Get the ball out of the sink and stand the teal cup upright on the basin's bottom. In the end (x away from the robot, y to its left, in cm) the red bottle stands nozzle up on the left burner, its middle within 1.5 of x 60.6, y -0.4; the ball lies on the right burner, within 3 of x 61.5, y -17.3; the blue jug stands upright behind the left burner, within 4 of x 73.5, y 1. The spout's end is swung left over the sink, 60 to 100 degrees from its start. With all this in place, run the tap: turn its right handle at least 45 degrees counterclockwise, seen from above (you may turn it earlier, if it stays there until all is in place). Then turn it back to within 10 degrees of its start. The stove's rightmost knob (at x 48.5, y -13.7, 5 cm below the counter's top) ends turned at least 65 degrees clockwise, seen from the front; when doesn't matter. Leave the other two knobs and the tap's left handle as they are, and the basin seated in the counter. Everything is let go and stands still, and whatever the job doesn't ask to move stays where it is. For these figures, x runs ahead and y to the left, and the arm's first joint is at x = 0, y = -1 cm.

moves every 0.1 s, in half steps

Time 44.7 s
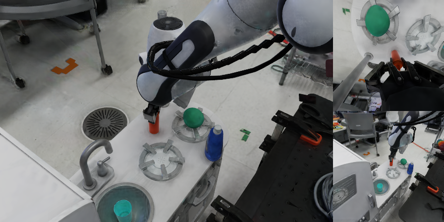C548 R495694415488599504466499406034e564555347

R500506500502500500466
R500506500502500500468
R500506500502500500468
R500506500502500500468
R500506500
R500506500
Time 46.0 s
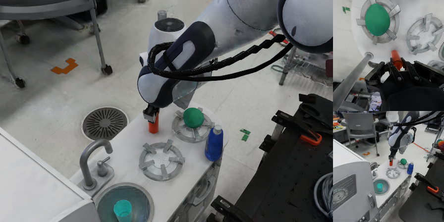C548 R494694415486599505466500406033e564554347

R504400456498478498490
R507394440498470498490
R517398430499466496490
R530428407499460496490
R540458391499456496490
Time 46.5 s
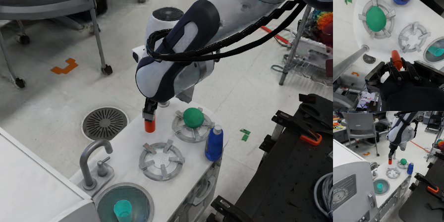C548 R492683406485599503484501401033e563541347

R548480380499456496490
R552490378499460496490
R550490396499466496490
R543486415498474498490
R534480446500482498490
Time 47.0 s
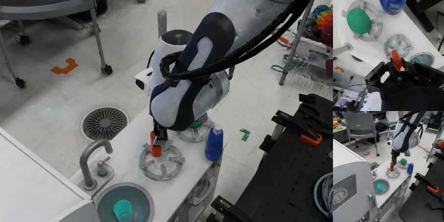C548 R498688387485599499505500400033e564535346

R524478471500490498490
R518474487500494498490
R513472496
R512470498
R510470498
R510470498
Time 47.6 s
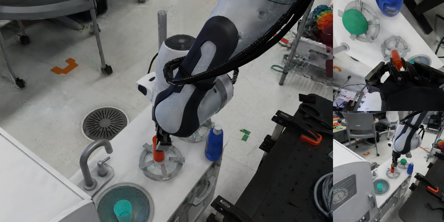C548 R499688384486599499507500400033e564534346

R510470498
R510472499
R510480499
R507488497
R505498497
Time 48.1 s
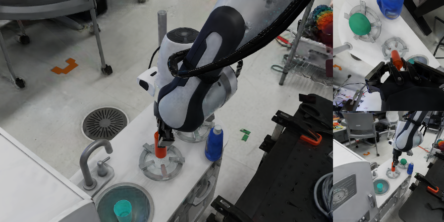C548 R501684385486599499509500400033e565530346

R501504496
R498506498
R496506499
R496506501
R497506504
R497506504
R497506504
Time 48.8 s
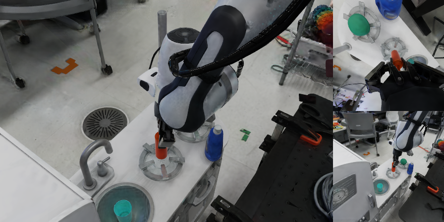C548 R501684384486599499509500400033e565530346

R497506504
R497506504
R497506504
R497504504
R497504504
R498504502
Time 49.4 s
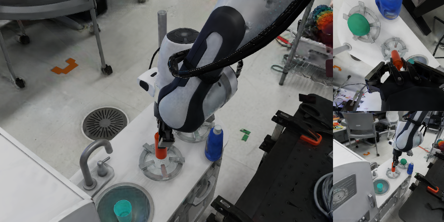C548 R501684384486599499508500400033e565530346

hold
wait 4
R500504500
R500512500
R500518502
R500524502
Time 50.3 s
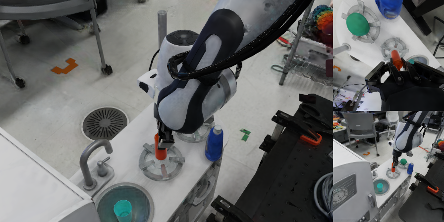C548 R501686384486599498508500400033e565532346

R500526502
R500526502
R499526504
R499524504
R497516506
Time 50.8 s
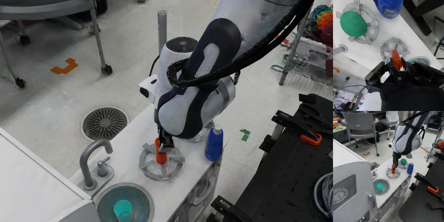C548 R501690384487599498508499400033e564535346

R497510506
R497504506
R499502506
R499502504
hold
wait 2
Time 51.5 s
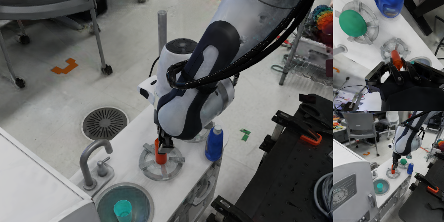C548 R501691384487599498508499400033e564536347

R500500502502498500524
R500500502502498500524
R500500502502500500524
R498500502502500500516
R501494496500500500507
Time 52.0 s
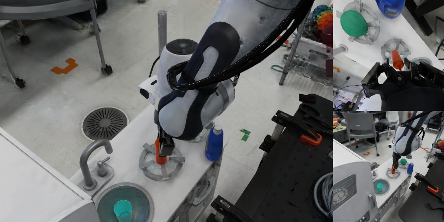C548 R501691385487599499508500400057e564536346

R505488495
R511462492
R518436490
R535424493498484498518
R553416496499468496518
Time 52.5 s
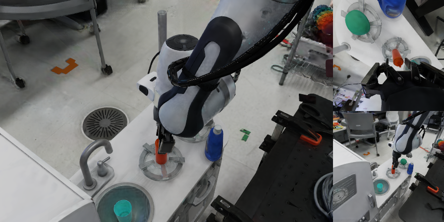C548 R501687385486599500512502401065e565533346

R583418498497446493515
R607424498493432491506
R604436493490422488500
R593442489490418488500
R577452487490416488500
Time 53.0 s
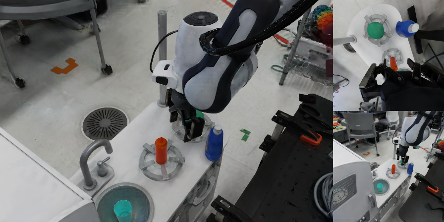C548 R515679390492600496552501414075e575524352

R567460486492414489500
R578466489492414489500
R594470494492414489500
R610470496492416489500
R617468499491418491500
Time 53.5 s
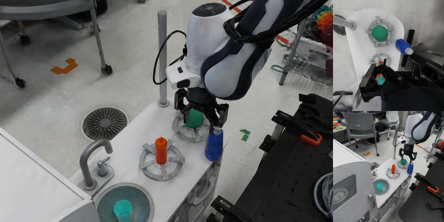C548 R529678392502600493588495452075e583522355

R598468494491420491500
R578468491491420491500
R547468485493442493500
R525468481493466493500
R515470480495482495500
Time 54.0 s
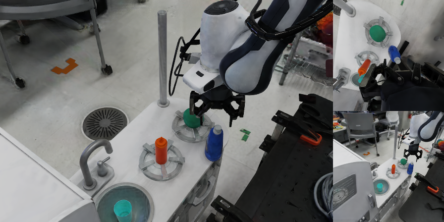C548 R539678394508599494599491486075e589520357

R513470482495490495500
R515472482495492495500
R515472484495494495500
R512474486
R509480491
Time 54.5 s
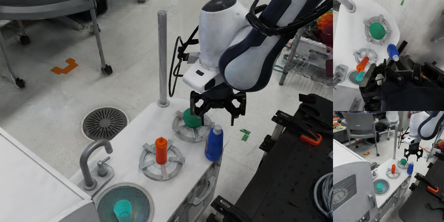C548 R540675392510599492599489490075e590518356

R507490495
R505498497
R500504498
R496506499
R494506501
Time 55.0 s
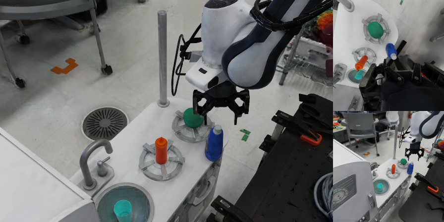C548 R541674391511599492599488491075e591516356

R494506501
R494506501
R496506501
R496506501
R495506503
R495506503
R495506503
R495506503
R495504503
R495504503
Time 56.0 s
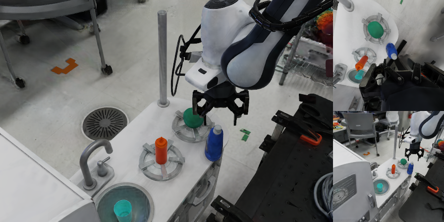C548 R541674391511599491599489490075e591516356

R495502503
R496500501
hold
hold
hold
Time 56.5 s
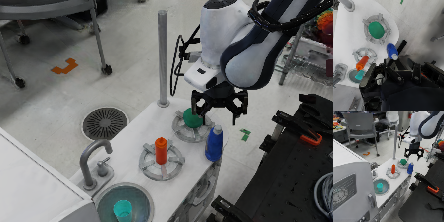C548 R540674391510599491599489490075e590517356

hold
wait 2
R502506502498498502500
R500514502494496501500
R500534502490496502500
R500552502486494502500
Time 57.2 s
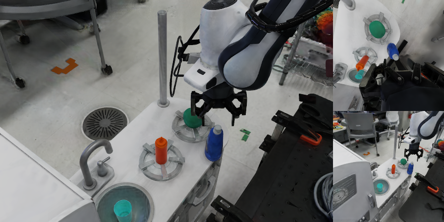C548 R540676391510599490599490492075e590519357

R502568502488496500500
R502576502490498499500
R502578500494500499500
R502574502
R505560505
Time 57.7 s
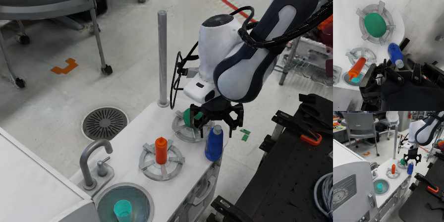C548 R540688390509598485599490493075e590529361

R505544509
R502528510
R502514510
R502506510
R503504509
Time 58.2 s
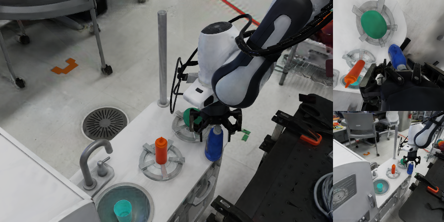C548 R540692391509598484599490493075e589534362

R505502507502498498460
R505504505502498498460
R505504505502498498460
R506502503502498498460
R504502503500498498460
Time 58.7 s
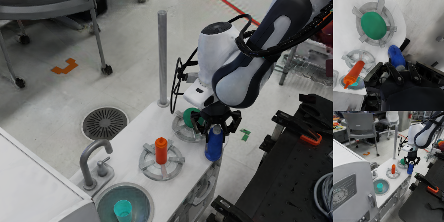C548 R540693391509598485599490494042e589534362

R502502502500498498460
R502502500500500500460
R502502500500500500460
R502502500500500500460
R502500498
R505498497
R505486495
R507476491
R502444488500508500490
R496410487500516500490
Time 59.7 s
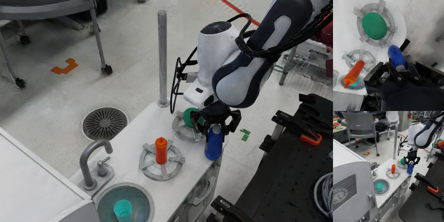C548 R540692392509599486599490494041e589532361

R484366484500530500490
R475330480498540500490
R461312476496548497490
R455306475494552497490
R431326478494556497490
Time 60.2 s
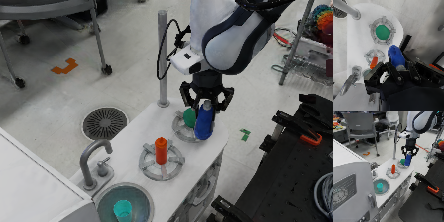C548 R529667394504599486595492471041e590517357

R412350481494560497490
R387396483495562495490
R366434488495560495490
R347474497494558497490
R337500506494556497490
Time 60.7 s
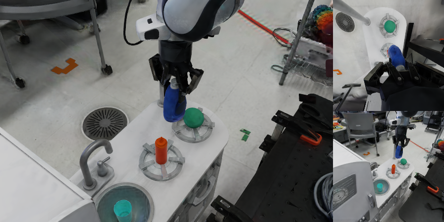C548 R507651394499599485580492441041e583513351

R337524522494556497490
R337536534494556499490
R350554542494558499490
R361568548494560499490
R395604543494562499490
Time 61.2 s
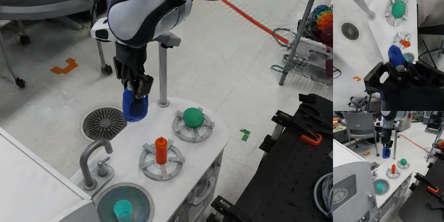C548 R480658399495599486557491418041e569533349

R417634538494562501490
R451648527496554501490
R477646519496548501490
R488614512496538501490
R488580510497532504490
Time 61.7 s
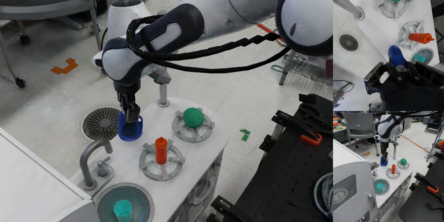C548 R476684402493599486533489406041e563561345

R484548510499522504490
R482528510499516504490
R483518508499512504490
R485514504497510504490
R492510497498508502490
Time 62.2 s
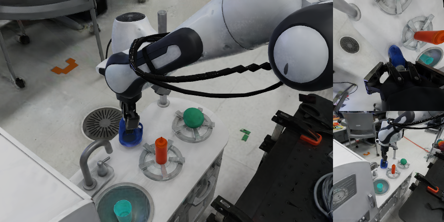C548 R475692403490599487528491405041e563571343

R499506494496508501490
R499500494496508501490
R499498494496508501490
R499498494496508501490
R499498494496508501490
R499498494496508501490
R499498494496508501490
R499498494496506501490
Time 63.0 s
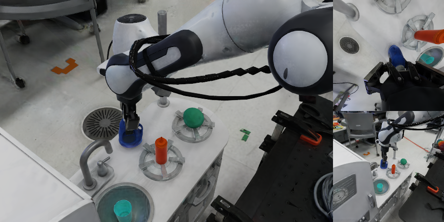C548 R475692403490599487527490404041e563572342

R499498494
R499498494
R501498496
R501498496
R501498496
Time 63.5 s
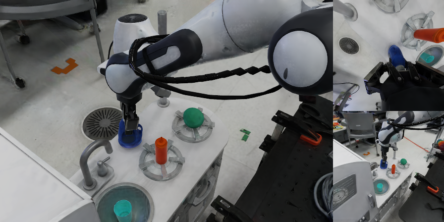C548 R475692402489598486525489404041e563572342

R501498496500500498527
R501498496500500498527
R500498498500500498527
R500496502502498500519
R501488504502500500510
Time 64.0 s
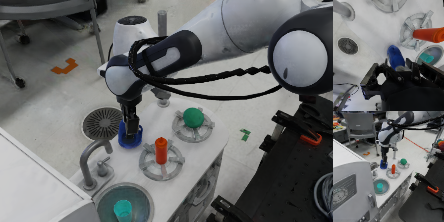C548 R475693401489598486525489404067e563571342

R506482503
R508462499
R513442496
R514420498500496498486
R516404498500492498486
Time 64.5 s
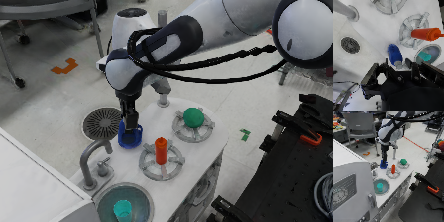C548 R475686402489599487525490404060e562561345

R511394494505482495489
R506390489509474493500
R490416470511466492500
R478444454514462490500
R468482427516456488500
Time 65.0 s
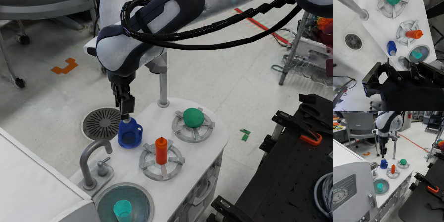C548 R473670398493599491536494407053e561545345

R463508406518452489500
R465520406518456490500
R471522413517460492500
R469518435513472496500
R467512451509482497500
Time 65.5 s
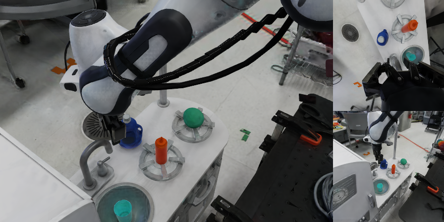C548 R467675380501600497555497416053e554542337

R461510462506490501500
R454510467506494501500
R459512478506496501500
R464514487506496501500
R470514498506496503500
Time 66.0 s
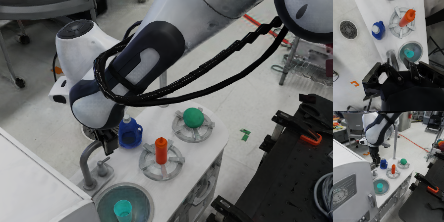C548 R464675374501600498556498417053e552542334

R475514506504496503500
R476512511
R476512511
R474512508504496503500
R474512508
